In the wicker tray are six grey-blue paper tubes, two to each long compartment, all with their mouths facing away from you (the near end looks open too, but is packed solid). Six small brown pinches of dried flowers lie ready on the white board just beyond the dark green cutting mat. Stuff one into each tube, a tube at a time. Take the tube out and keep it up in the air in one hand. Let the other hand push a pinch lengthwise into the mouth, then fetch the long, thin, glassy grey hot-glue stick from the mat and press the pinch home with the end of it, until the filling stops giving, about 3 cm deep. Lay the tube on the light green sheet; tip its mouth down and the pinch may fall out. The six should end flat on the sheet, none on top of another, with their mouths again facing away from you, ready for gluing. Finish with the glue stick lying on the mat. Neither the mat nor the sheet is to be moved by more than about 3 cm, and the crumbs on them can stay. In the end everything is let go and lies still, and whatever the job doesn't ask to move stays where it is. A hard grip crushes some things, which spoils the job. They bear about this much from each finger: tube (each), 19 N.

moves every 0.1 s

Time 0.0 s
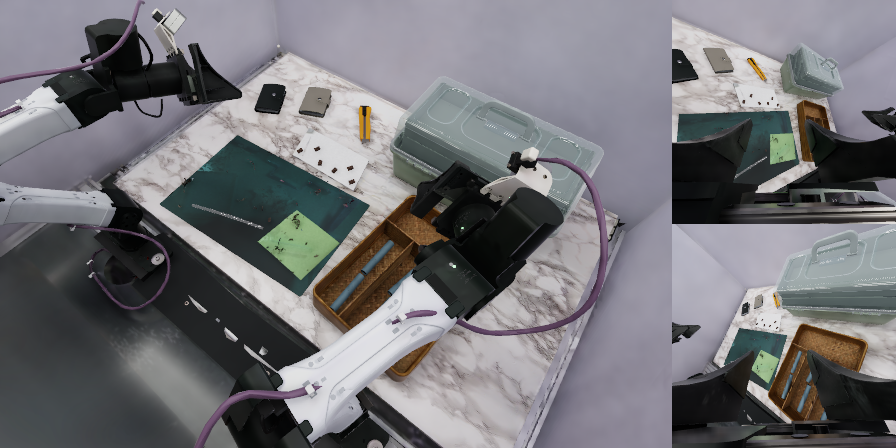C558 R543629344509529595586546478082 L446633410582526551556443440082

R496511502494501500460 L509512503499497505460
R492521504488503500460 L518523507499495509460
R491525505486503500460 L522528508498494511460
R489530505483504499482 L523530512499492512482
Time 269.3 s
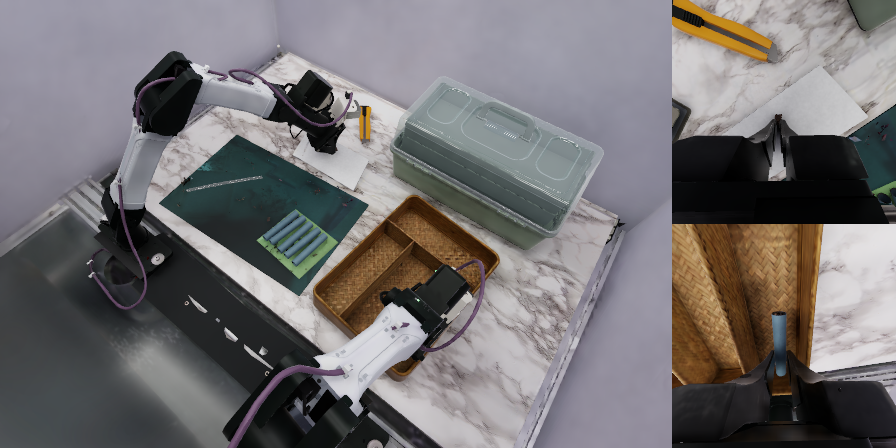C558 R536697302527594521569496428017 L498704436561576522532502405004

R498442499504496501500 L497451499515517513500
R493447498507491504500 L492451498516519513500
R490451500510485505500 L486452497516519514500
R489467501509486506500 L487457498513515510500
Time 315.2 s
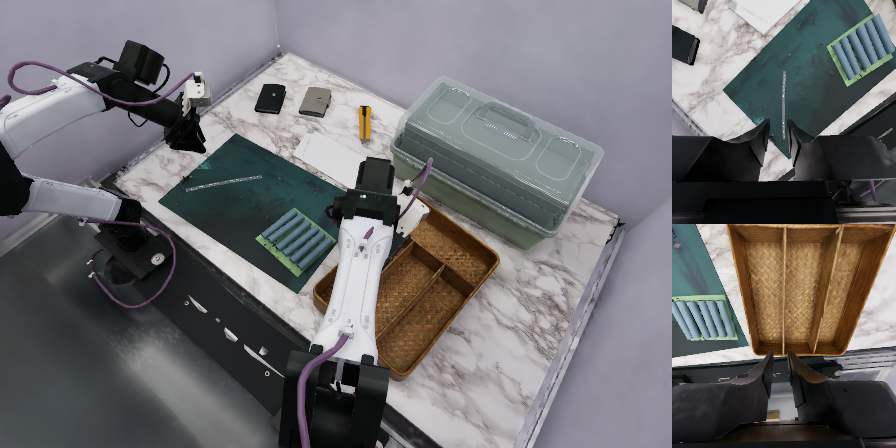C558 R514672330523595523573499432021 L422671410567572515523499403026

hold
hold
L499502501
L499501501
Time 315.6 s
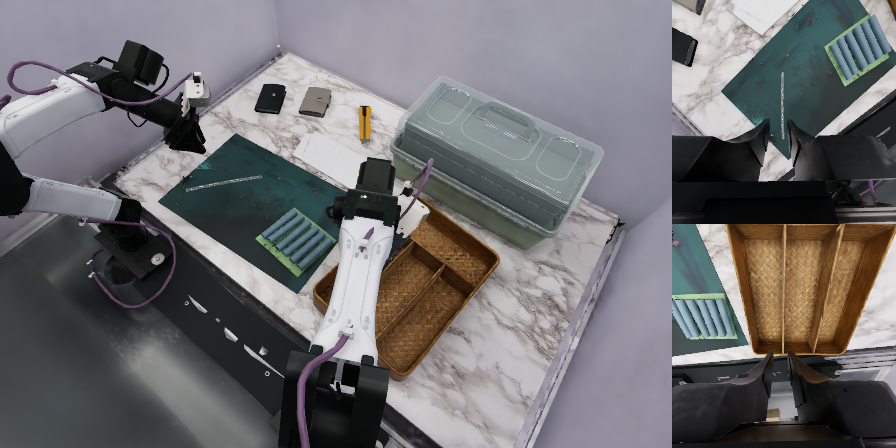C558 R514672329522595523573499432021 L422671410568572514523498403026

hold
hold
hold
hold
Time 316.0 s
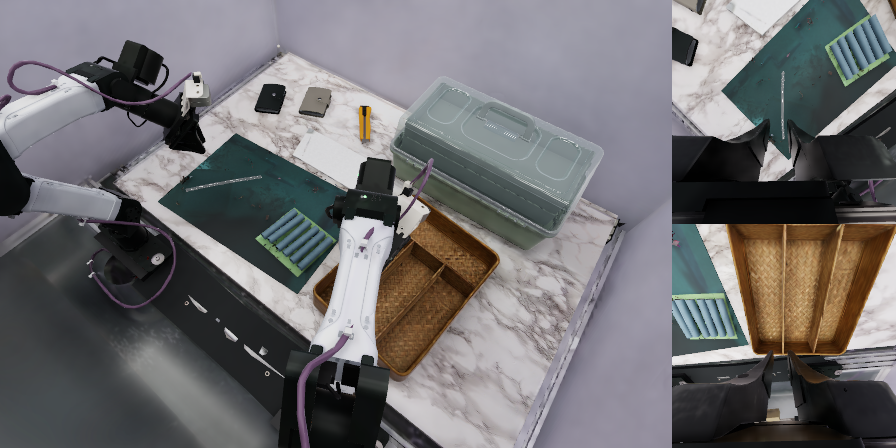C558 R514672329522595523573499432021 L422671410568572514523498403026

hold
hold
hold
hold
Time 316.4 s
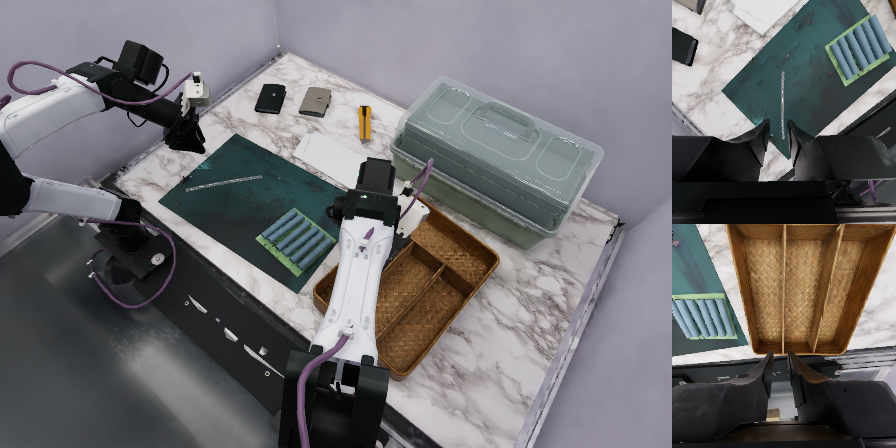C558 R514672329522595523573499432021 L422671410568572514523498403026

hold
hold
hold
hold
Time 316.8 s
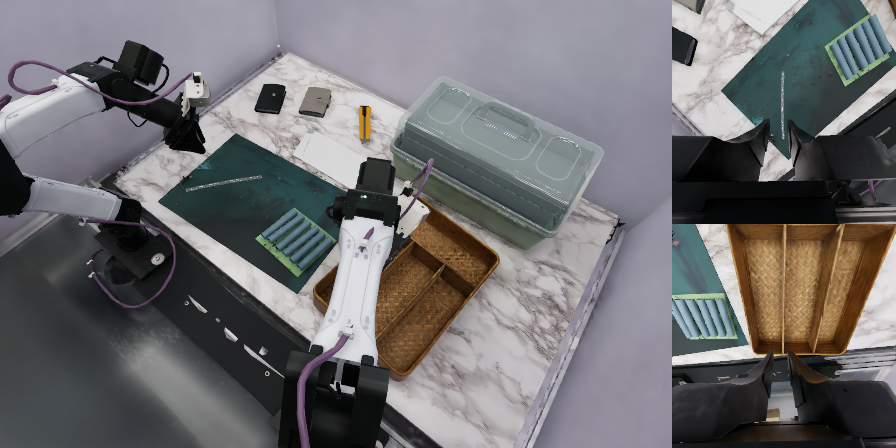C558 R514672329522595523573499432021 L422672410568572514523498403026

done
